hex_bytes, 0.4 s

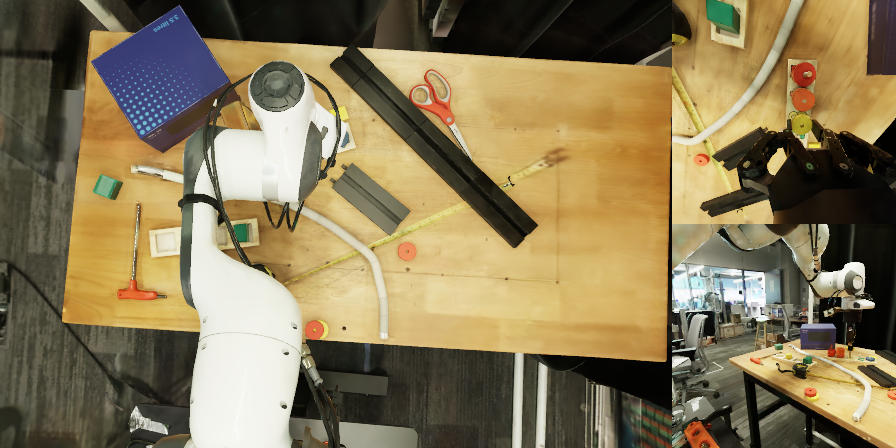R -69 959 211, 0 100 0, -31 0 95, 36. Camera 1023, 0 100 7, 100 0 0

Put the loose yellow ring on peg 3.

7FB7FE829800800800FFF
